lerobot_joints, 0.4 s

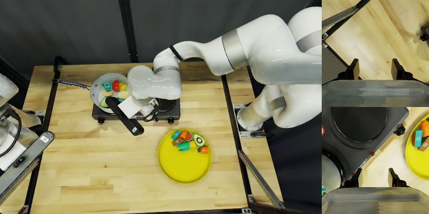R joints 1 9 -63 -1 53 -37, -6 -37 156, 2 2 -100, -78 -63 -3, 51. L joints -37 -40 -39 0 79 0, -171 308 285, 0 0 -100, 80 -60 0, 59. Camera -299 -82 886, 40 -2 -91, -4 -100 1
{"right_j1.pos": 1.0, "right_j2.pos": 8.8, "right_j3.pos": -62.6, "right_j4.pos": -1.2, "right_j5.pos": 52.7, "right_j6.pos": -37.4, "right_grip.pos": 57, "left_j1.pos": -37.0, "left_j2.pos": -40.1, "left_j3.pos": -39.1, "left_j4.pos": 0.2, "left_j5.pos": 78.9, "left_j6.pos": 0.0, "left_grip.pos": 66}

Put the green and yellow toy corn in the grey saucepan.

{"right_j1.pos": 9.4, "right_j2.pos": 0.4, "right_j3.pos": -43.2, "right_j4.pos": 0.5, "right_j5.pos": 42.8, "right_j6.pos": 0.8, "right_grip.pos": 57, "left_j1.pos": -37.0, "left_j2.pos": -40.1, "left_j3.pos": -39.1, "left_j4.pos": 0.2, "left_j5.pos": 78.9, "left_j6.pos": 0.0, "left_grip.pos": 67}
